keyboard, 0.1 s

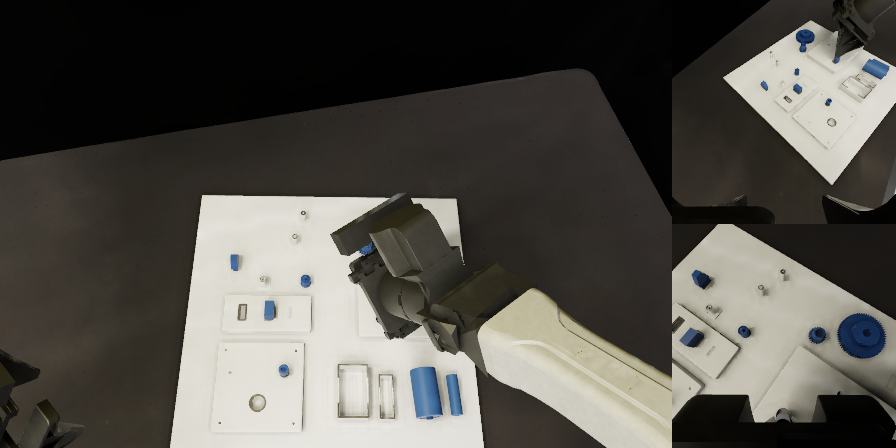R 81 688 231, -31 84 44, 82 1 57, 13. L -264 575 95, 51 69 52, 72 0 -70, 74. Camera 744, 2 89 46, 100 -3 0

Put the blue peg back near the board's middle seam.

R> f1 x13
